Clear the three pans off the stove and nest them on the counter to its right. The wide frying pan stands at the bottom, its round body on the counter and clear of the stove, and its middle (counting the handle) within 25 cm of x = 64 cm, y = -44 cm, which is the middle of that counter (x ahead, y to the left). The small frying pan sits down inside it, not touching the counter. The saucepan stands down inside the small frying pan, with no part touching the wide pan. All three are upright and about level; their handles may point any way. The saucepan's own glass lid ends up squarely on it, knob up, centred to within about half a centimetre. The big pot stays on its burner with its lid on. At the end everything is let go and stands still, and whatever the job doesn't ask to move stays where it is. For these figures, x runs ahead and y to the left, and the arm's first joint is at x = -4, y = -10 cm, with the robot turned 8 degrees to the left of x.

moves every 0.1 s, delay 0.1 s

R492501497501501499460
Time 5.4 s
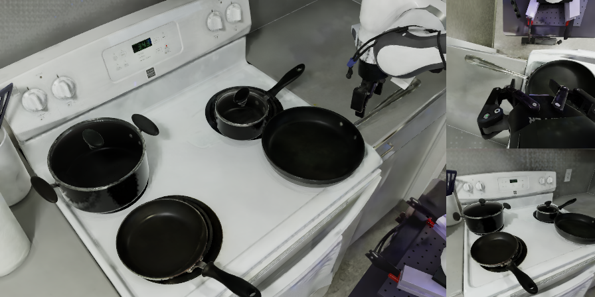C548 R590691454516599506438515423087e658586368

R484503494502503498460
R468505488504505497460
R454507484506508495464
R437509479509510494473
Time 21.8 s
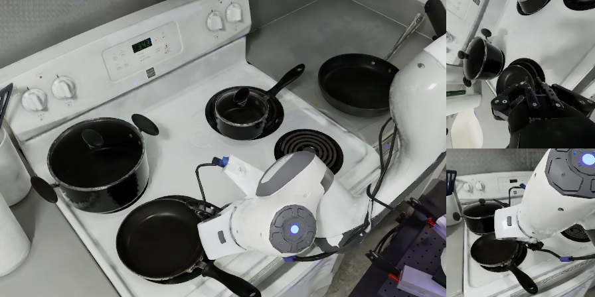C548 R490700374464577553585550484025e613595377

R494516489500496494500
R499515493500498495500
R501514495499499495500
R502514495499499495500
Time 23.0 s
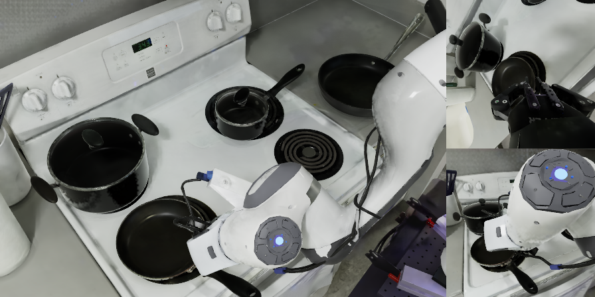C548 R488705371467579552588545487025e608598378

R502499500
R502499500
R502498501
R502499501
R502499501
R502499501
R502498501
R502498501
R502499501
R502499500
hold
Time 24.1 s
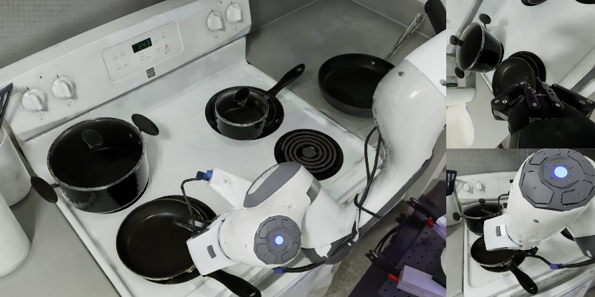C548 R488704371467579552588545487025e608598378

hold
hold
hold
hold
hold
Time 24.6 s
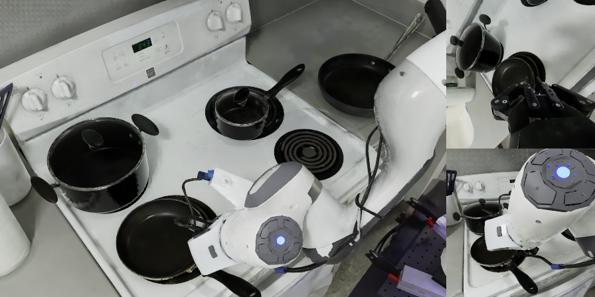C548 R489704372467579552588545487025e608598378

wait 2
R499508500499500501512
R498515500499500501512
R497522500499500501510
R494527499
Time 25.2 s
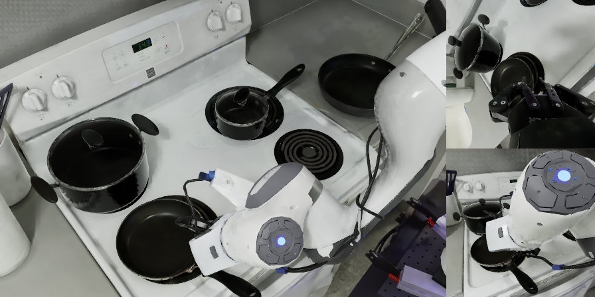C548 R490707372468579553589544487037e607598378

R490528497
R488528497
R487525496499498502500
R486521496499498502500
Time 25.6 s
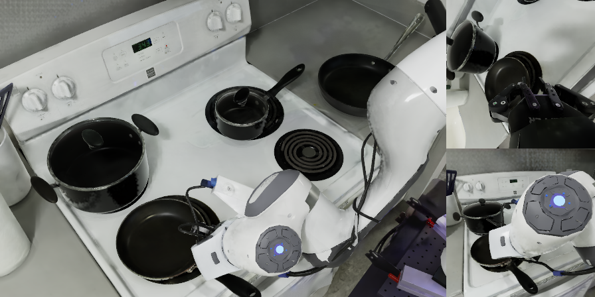C548 R491713373469579554589544487037e605600378

R485517496498498503500
R484515495498499503500
R484511496498499503500
R484509495498498503500
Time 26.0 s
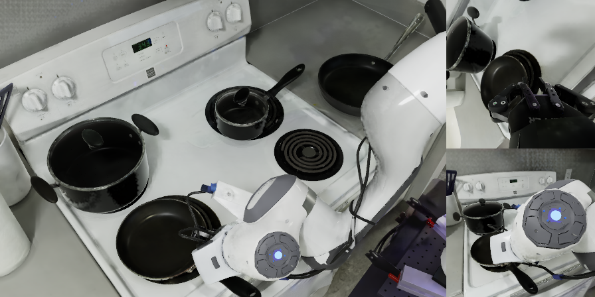C548 R491715373470579554589543487037e604601378

R484507495498498503500
R484507495498498503500
R484507496498498503500
R485507496498498503500
R487507496498499502500
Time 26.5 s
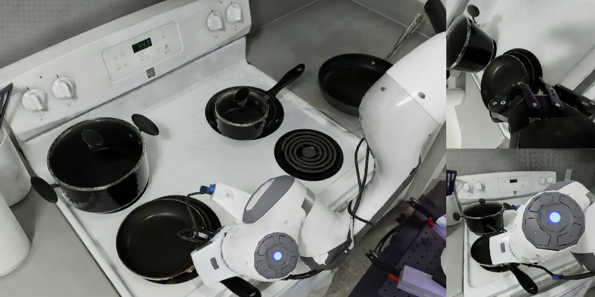C548 R489716372467579552589545488037e602602379

R491505497
R495503498
R498500499
hold
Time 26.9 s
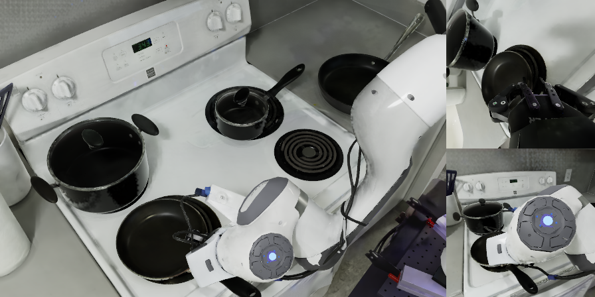C548 R487718372467579551588545487037e601603379

R501498500
R502498500
R502498501
R502498501
R502498501
R502498501
R502498501
R502498501
R502498501
R502498501
R502499501
R502499501
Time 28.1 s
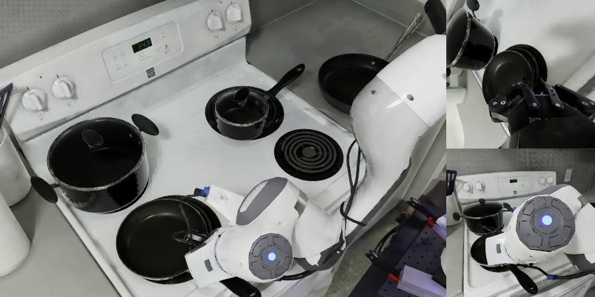C548 R486717371467579551588546487037e601603379

R503500501
R503500501
R503501501
R503501501500500500463
R502501501500500500463
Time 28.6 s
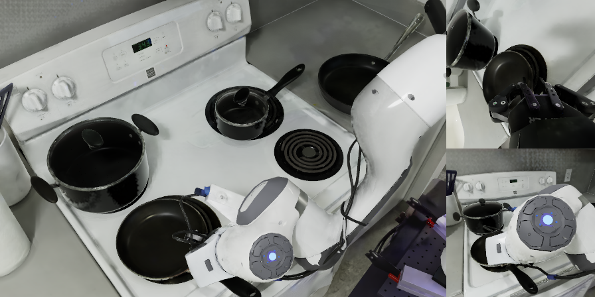C548 R487717371467579552588545487029e601603379

R501500501500500500466
R500500500500500500475
R500500500500500500485
R500500500500500500495
